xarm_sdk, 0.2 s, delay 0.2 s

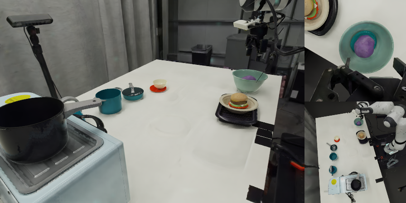R 377 -558 171, 2 0 -100, 57 -82 1, 88. Camera 275 499 441, 49 -74 -46, -84 -54 -4
arm.set_servo_cartesian([376.7, -557.7, 171.0, 179.2, -0.9, 34.9])
arm.set_gripper_position(850)

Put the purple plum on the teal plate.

arm.set_servo_cartesian([375.8, -558.0, 174.6, 180.1, -0.3, 34.2])
